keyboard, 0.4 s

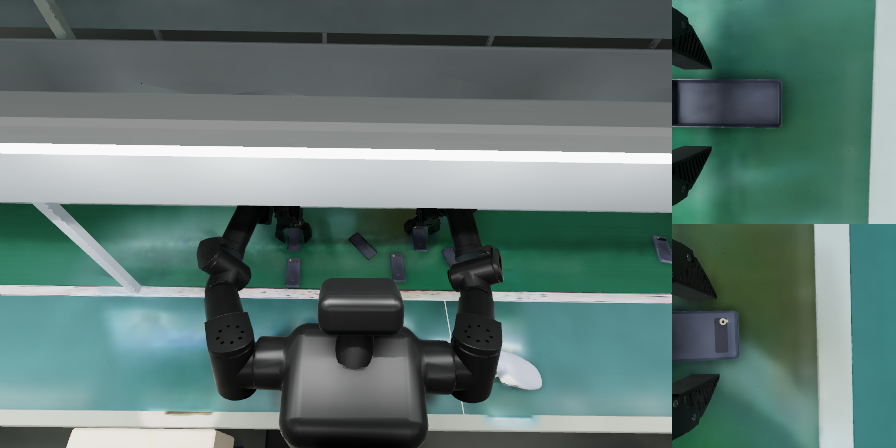R 336 1204 776, 1 98 21, 100 -1 -1, 71. L -136 1188 725, 2 100 0, 100 -2 0, 72. Camera 1219, 1 83 56, 100 -1 0

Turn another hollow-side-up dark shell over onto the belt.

R> a5 r30 s2 i2 q2 j2 L> a1 f14 x40
